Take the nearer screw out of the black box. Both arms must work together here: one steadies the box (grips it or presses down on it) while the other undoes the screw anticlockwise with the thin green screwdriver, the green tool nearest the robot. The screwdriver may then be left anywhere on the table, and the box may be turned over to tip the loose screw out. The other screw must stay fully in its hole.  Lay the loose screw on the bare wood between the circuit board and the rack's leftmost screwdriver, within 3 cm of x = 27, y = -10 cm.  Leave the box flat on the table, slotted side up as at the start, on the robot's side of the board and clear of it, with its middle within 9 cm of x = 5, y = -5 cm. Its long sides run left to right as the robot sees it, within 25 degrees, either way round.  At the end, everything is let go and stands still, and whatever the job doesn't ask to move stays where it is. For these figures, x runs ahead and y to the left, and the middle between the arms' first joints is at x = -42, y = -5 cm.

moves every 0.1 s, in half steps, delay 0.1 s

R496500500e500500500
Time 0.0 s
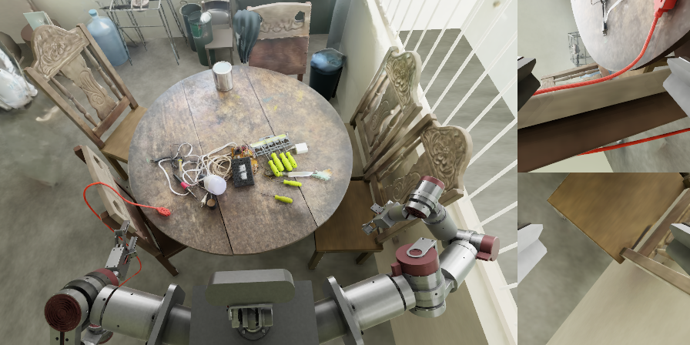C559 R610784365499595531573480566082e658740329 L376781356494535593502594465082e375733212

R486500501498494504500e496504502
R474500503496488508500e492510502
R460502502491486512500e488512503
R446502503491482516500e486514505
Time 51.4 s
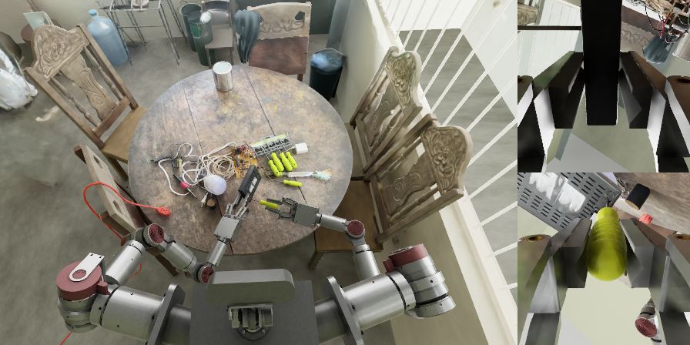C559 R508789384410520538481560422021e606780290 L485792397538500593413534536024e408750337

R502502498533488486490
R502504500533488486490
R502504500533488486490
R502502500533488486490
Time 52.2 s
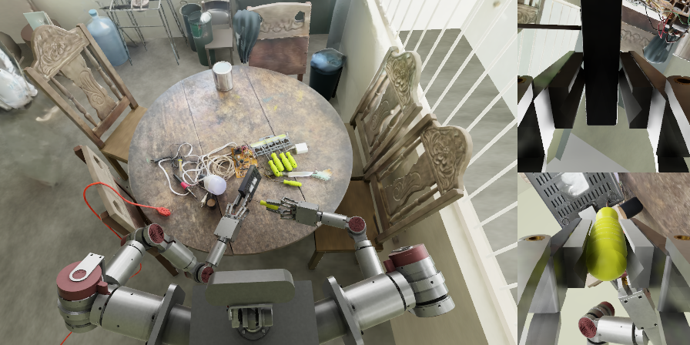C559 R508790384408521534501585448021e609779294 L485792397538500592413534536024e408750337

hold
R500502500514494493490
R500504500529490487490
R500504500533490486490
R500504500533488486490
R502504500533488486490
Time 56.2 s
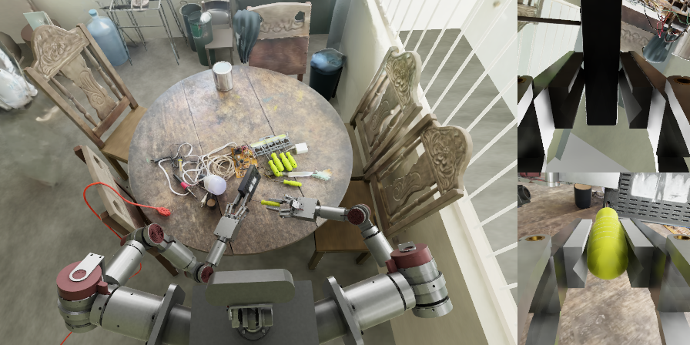C559 R510792385414539532530490595021e625775309 L484792397538500593413534535024e408750337

hold
R524492491e522496491
R567476473e559484471
R576478468e570480465
R543494482e539488480
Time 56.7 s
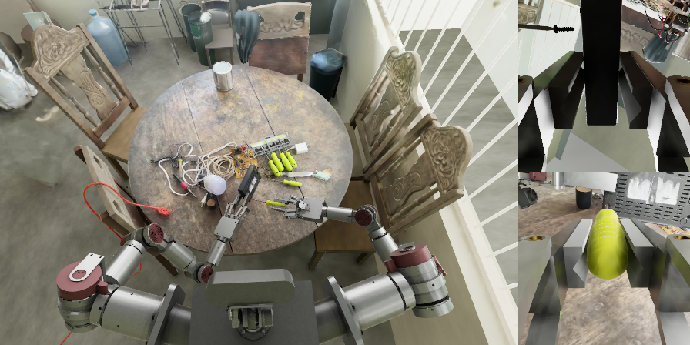C559 R517788383413538532530489595020e631774307 L485792397538500593413534536024e408750337

R512502495
hold
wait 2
R500498498504498496490e502498504
R496492498517492487490e501496516
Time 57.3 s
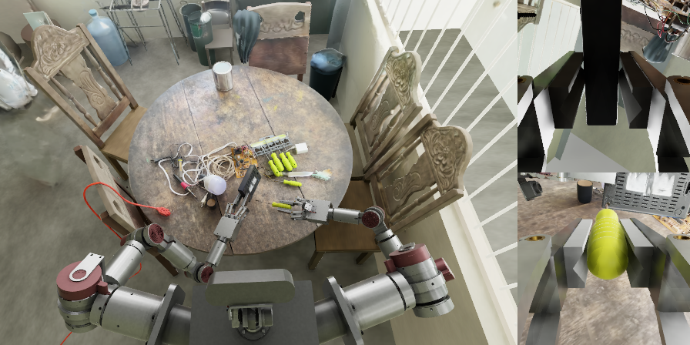C559 R521788381414539532530488595020e635772305 L485792397538500593413534536024e408750337

R496486500533486476490e502492532
R500476510548484466490e504486546
R511470523560486457490e505480556
R522456541566490453490e505476560
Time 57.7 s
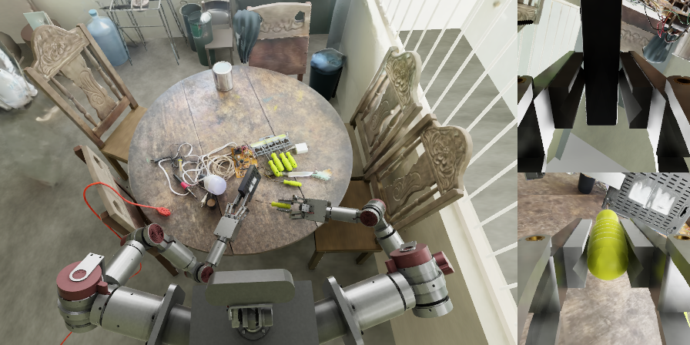C559 R520785381419547536516460590021e635770311 L485792397538500593413534536024e408750337

R535442558570494453490e505472562
R543424570570500457490e507470558
R547414570566504463490e508470552
R543410560557508471490e506472542
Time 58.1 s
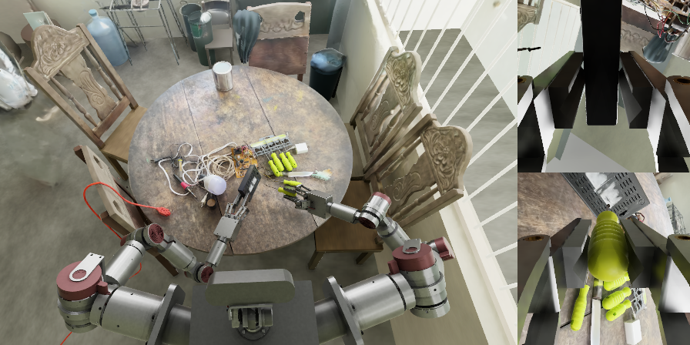C559 R528773392434548557494420560021e636765323 L485792397538500593413534536024e408750337

R536422546545508480490e504478532
R521448527527504489490e505486518
R510480510510502496490e502494508
R502496502
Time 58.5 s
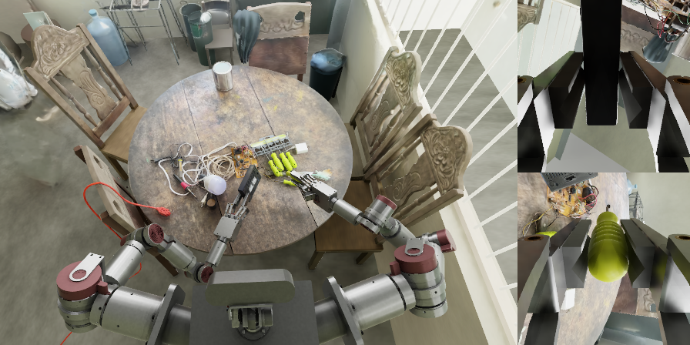C559 R533760400442539572485409538021e637761329 L485792397538500593413534536024e408750337

hold
hold
hold
R498504508498502500490e494502504
R491518526494506502490e479506511
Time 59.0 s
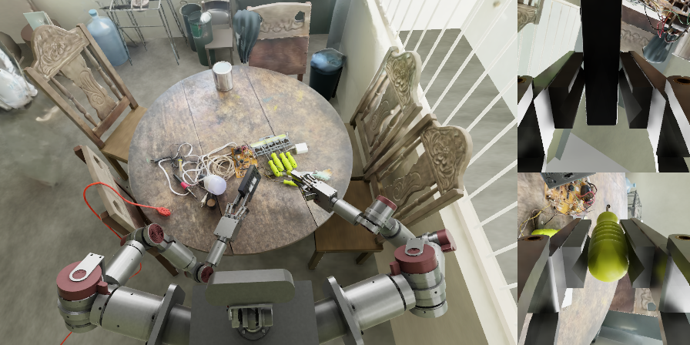C559 R534760400443539572484408537021e637761329 L485792397538500593413534536024e408750337

R480540547490512504490e461512516
R469562561486516501490e441516521
R457578568486516497490e425516526
R449592566488518493490e415512528
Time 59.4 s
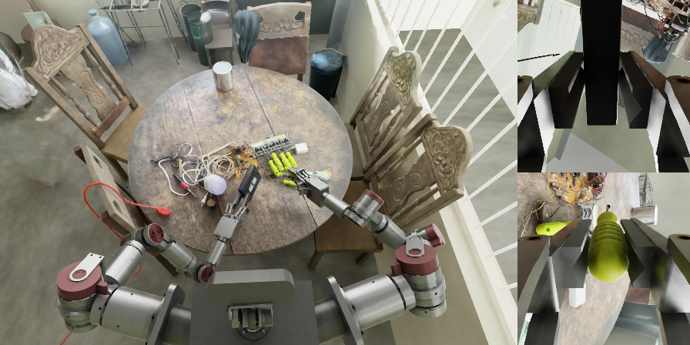C559 R530770411450544574489412545022e628763332 L485792397538500593413534536024e408750337

R443598559491518488490e409506528
R444594551497514482490e407502526
R446580543503510480490e411496522
R454562538507508478490e419492518
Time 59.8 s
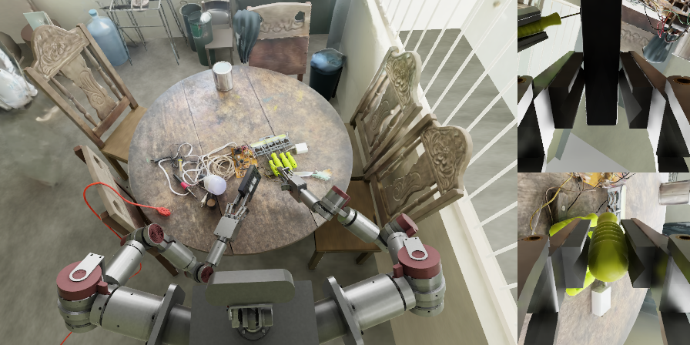C559 R521791424465553577486415552022e611764338 L485792397538500593413534536024e408750337

R463542530509506478490e427490515
R471524523509504482490e443490509
R481510513506502490490e468494504
R490502506e488498501
